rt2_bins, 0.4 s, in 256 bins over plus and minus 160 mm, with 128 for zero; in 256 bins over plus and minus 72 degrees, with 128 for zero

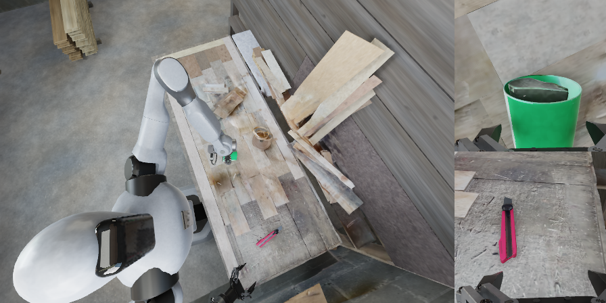R 297 -334 99, 78 20 -60, 26 -97 2, 90. L 349 293 52, 12 11 -99, 25 96 13, 89. Camera 268 19 1044, 7 29 -95, 97 -25 0

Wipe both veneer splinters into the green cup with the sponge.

0 128 128 128 128 128 128 0 129 130 111 129 130 128 115
